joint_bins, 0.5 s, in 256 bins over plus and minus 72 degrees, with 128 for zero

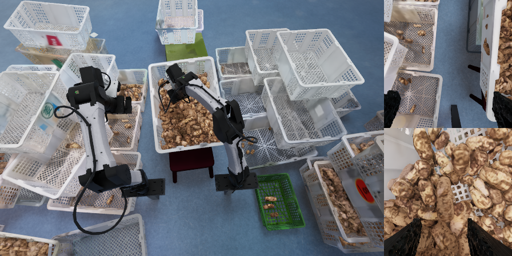R joints 33 117 107 -52 0 6, 424 45 464, 40 25 -88, 46 -89 -5, 49. L joints 12 77 98 -85 6 11, 271 274 607, 44 0 -90, -1 -100 -1, 94. Camera -170 -18 1214, 47 -1 -88, -6 -100 -2

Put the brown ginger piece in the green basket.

128 140 127 141 128 122 134 128 128 128 128 128 128 255
